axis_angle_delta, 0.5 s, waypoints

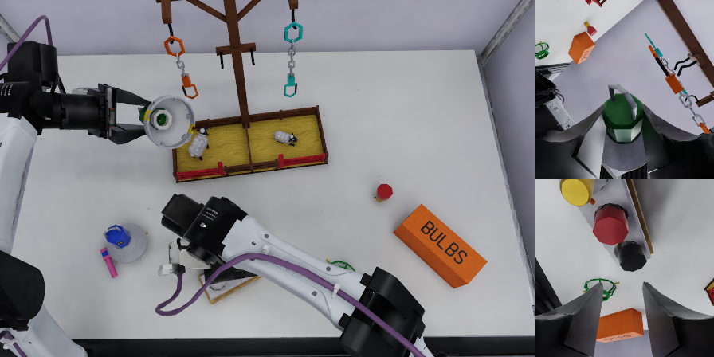R 227 4 105, 3 -3 -100, 99 14 3, 45. L 434 173 270, 28 -78 -55, 81 -11 57, 36. Camera 68 -35 899, 37 2 -93, 0 -100 -2

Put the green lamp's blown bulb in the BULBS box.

right position: -1.7 0.4 0.3; rotation: 0.03 -0.01 -1.00 49.4; gripper: 4.5
left rotation: 0.85 0.40 0.35 0.1; gripper: 0.0
